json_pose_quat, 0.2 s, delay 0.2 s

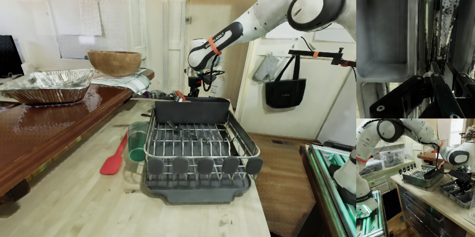R 675 -261 31, -1 0 -100, -2 100 0, 16. Camera 387 614 397, 36 -82 -44, -91 -41 3
{"arm": {"position": [0.675, -0.261, 0.031], "rotation": [0.004, 0.010, -1.000, -0.001], "gripper": 0.016}}

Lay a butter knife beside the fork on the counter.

{"arm": {"position": [0.675, -0.261, 0.025], "rotation": [0.002, 0.010, -1.000, -0.001], "gripper": 0.000}}
